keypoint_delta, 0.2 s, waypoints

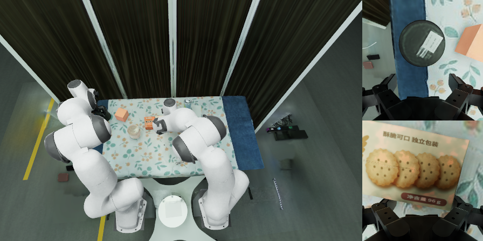R -47 1216 598, 0 100 0, 96 0 26, 85. L -544 1114 639, 0 100 0, 100 0 4, 85. Camera 1238, 2 88 48, 100 -2 0

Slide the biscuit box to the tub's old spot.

R500499498500499500500499501 L500500500
